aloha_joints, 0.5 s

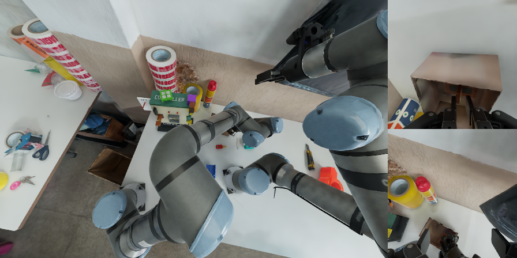R joints -71 -53 -111 -78 81 15, 374 -363 425, 49 0 -87, 1 -100 1, 87. L joints -152 -133 -73 -75 123 47, 341 -306 64, 40 40 -83, -88 42 -22, 18. Camera 69 6 762, 37 -13 -92, -15 -99 7
[-2.654, -2.322, -1.268, -1.314, 2.144, 0.812, 0.20, -1.243, -0.929, -1.936, -1.359, 1.414, 0.268, 0.99]

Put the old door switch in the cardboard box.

[-2.654, -2.300, -1.240, -1.364, 2.144, 0.812, 0.21, -1.243, -0.929, -1.936, -1.359, 1.414, 0.268, 0.99]
